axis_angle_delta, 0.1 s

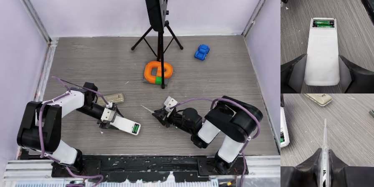R 229 -34 59, 55 81 -18, 83 -56 2, 13. L 185 127 65, -23 -85 -47, -93 34 -17, 54. Camera -177 12 958, 49 2 -87, -1 -100 -3

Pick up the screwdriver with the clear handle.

right position: -0.4 -0.4 1.3; rotation: -0.70 0.71 0.00 3.7; gripper: 0.0
left position: 0.0 0.0 0.0; rotation: -0.45 0.89 0.03 0.1; gripper: 3.5
